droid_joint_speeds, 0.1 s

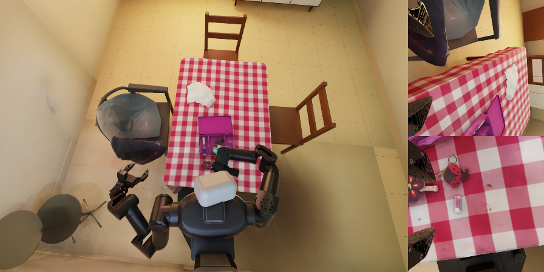R joints -65 -27 87 -108 48 -83 72, 244 -66 65, 0 0 -100, -96 28 0, 74. L joints 32 8 60 -140 1 45 -77, 273 442 204, 75 -32 -57, -38 -92 1, 92. Camera 74 45 1368, 33 -1 -94, -1 -100 1

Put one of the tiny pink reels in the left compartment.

[0.58, -0.25, -0.41, -0.10, 0.85, -0.50, -0.44, 0.51, 0.00, 0.00, 0.00, 0.00, 0.00, 0.00, 0.00, 0.00]
